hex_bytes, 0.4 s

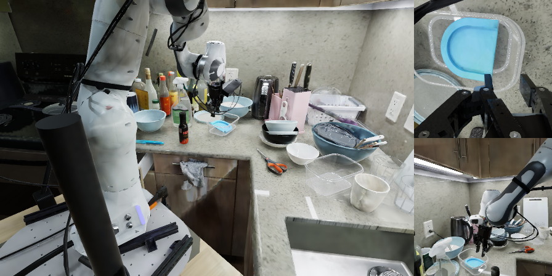R 42 421 1057, 3 98 22, -53 20 -82, 38. Camera 544, 0 47 88, 100 0 0

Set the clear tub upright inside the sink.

80A8548B17E38777EA934
